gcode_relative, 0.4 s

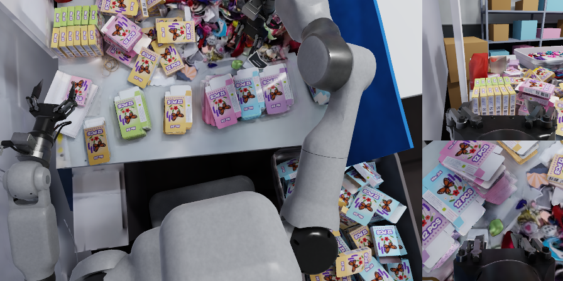R 561 -229 66, -22 27 -94, 77 64 0, 47. L 536 319 166, 92 -27 -28, -28 -96 1, 88. Camera 109 -29 1145, 17 -4 -98, -21 -98 0

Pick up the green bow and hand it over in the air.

T1 G91 G1 X-4.3 Y4.4 Z-13.3 A-0.2 B-0.1 C0.1 S46.0
